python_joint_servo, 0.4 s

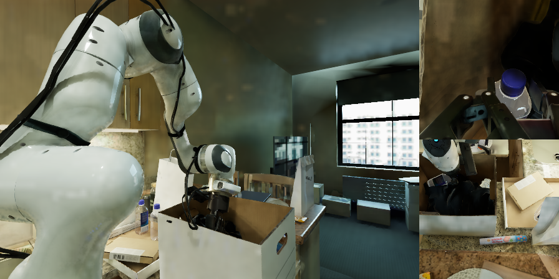R joints 24 19 -18 -129 2 119 78, 406 19 169, -45 -12 -88, 85 25 -47, 46. Camera -106 -354 514, 80 59 0, 59 -80 -1
arm.servo_j([0.417, 0.328, -0.322, -2.252, 0.028, 2.080, 1.366])
arm.gripper.move(0.046)

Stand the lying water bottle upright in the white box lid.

arm.servo_j([0.418, 0.330, -0.321, -2.292, 0.035, 2.142, 1.370])
